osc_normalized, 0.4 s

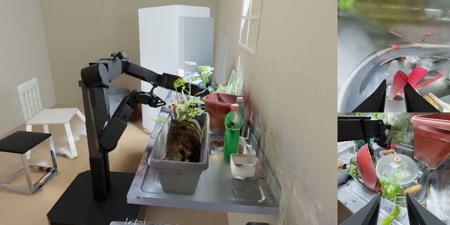R 352 -76 152, 80 48 -36, 51 -86 -1, 39. L 685 177 8, 47 1 -88, 7 -100 3, 26. Camera 545 -1481 608, -10 93 -34, 99 11 0

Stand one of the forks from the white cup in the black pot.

[0.000, 0.000, 0.000, 0.000, 0.000, 0.000, 0.21, -0.005, 0.001, -0.005, 0.000, 0.001, 0.001, 0.47]
